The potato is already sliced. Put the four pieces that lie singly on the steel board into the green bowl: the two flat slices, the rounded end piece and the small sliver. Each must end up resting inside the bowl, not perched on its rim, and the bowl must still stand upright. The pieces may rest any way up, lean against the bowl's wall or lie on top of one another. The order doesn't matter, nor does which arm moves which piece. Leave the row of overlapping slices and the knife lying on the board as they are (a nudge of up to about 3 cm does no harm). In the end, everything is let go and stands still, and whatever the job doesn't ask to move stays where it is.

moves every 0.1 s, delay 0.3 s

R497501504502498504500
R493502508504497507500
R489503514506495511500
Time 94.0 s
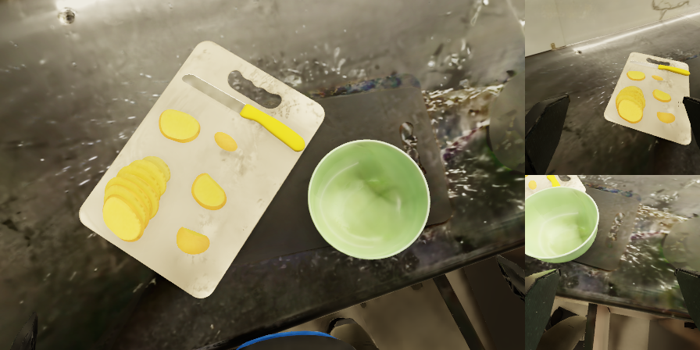C575 R568666280457560567586504551082e586660219 L435650263525530592597496475082e436662194

R485504517507493514500e499512503
R481504518507492516500e498512505
R478503519507492516500
R476501520507491516500
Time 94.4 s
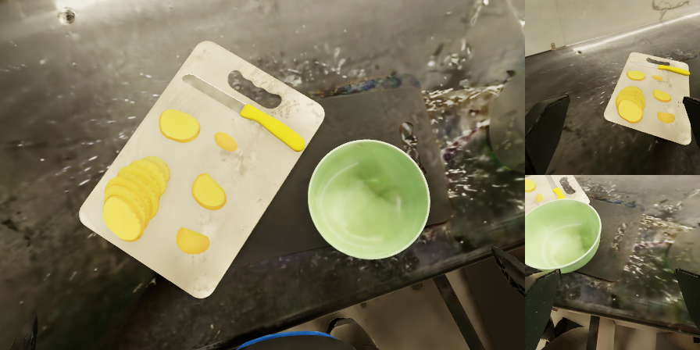C575 R567667283450553569584509554082e586664220 L435650263525530592597496475082e436662195

R476501520506491515500
R476500521506492515500
R475500521505492515500
R473500520504491514500
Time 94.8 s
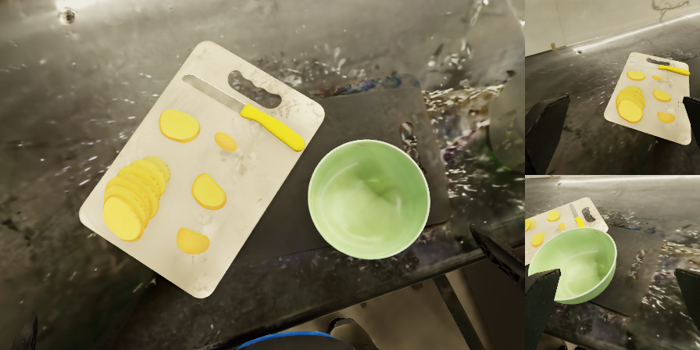C575 R561668290436537568577519561082e585669224 L435650263525530592597496475082e436662195

R472500520504491513500
R471499521503491512494
R470500521502492511494
R469501521501492508494
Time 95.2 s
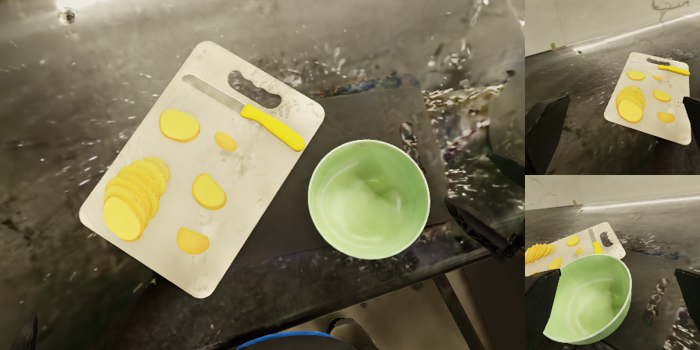C575 R553669298426521564567528568082e584675231 L435650263525530592597496475082e436662195

R467502521500492507500
R465503521500492505500
R464505521499492504500
R463507521498492502495
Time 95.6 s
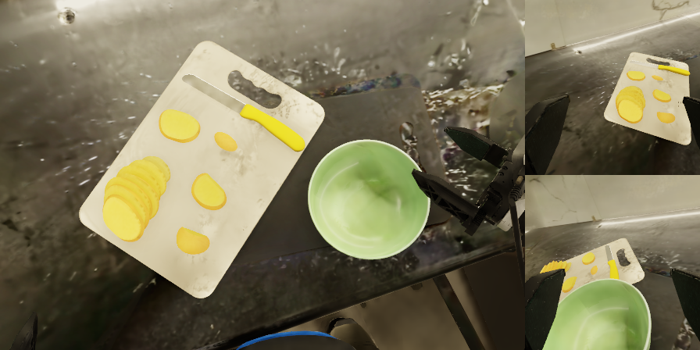C575 R543669305419510558557535574075e581678240 L435650263525530592597496475082e436662195

R462507521497492500495
R473505513498494499500
R473506511498495497500
R469507513498494496500
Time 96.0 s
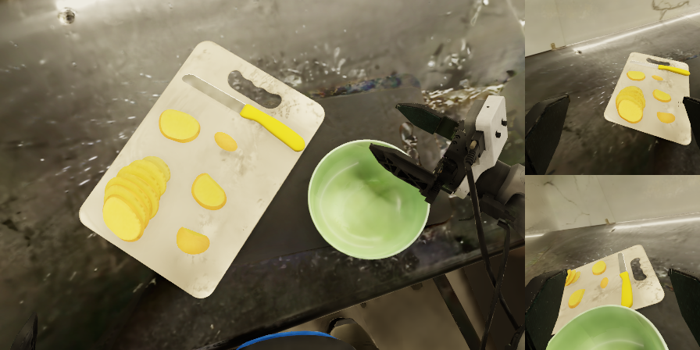C575 R531671313414508550549540578071e577680250 L435650263525530592597496475082e436662195

R471503511499494497500
R471507511498495495500
R468508511498495493500
R470505510499495494500
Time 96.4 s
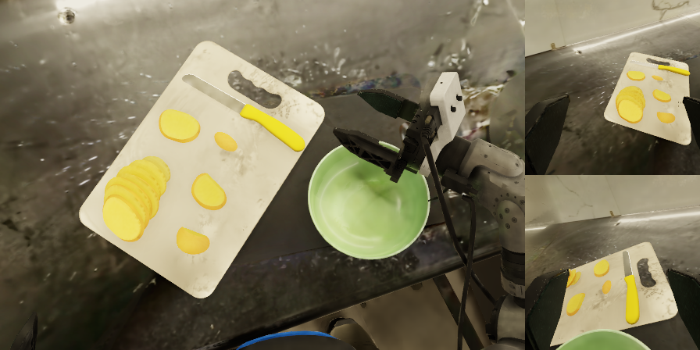C575 R521674318412512545546541579070e572680259 L435650263525530592597496475082e436662195

R469508509499495493495
R466509509499495491495
R468506508500495492500
R469508507500495490500
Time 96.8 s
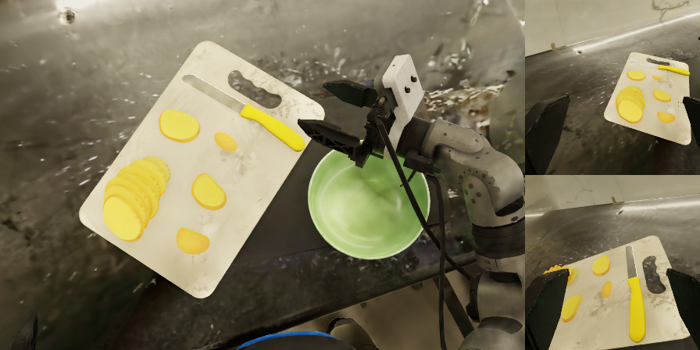C575 R512679322411520541545541579069e566679266 L435650263525530592597496475082e436662195

R466510507500495488500
R467508506500495489500
R467510504501495487500
R466511504502496485500
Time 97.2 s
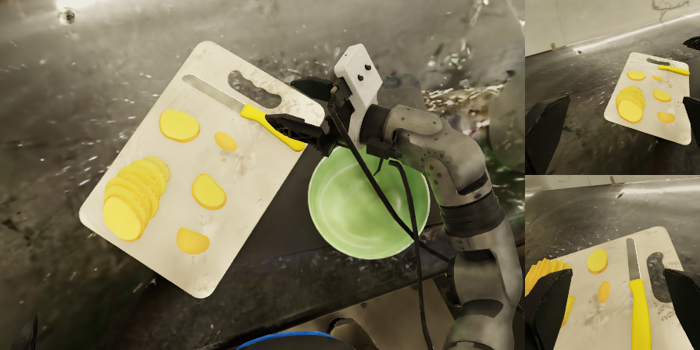C575 R502684325412531536546539580065e560677271 L435650263525530592597496475082e436662195

R467508503503495487500
R468509502504495485500
R467509502506496484500
R470505500506496487500
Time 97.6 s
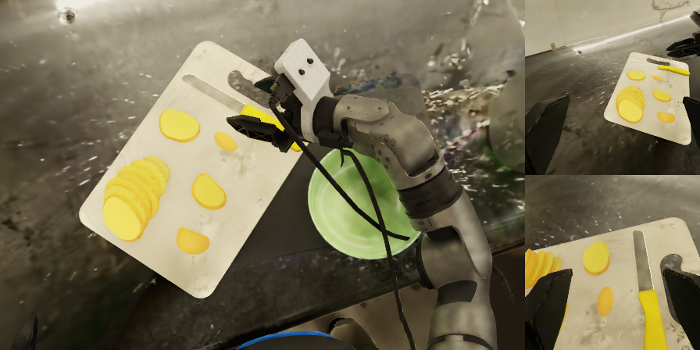C575 R491689326416545531548532582065e550674277 L435650263525530592597496475082e436662195

R475504500506496488500
R478501500507496489500
R476499499507495490500
R480496500507496492500
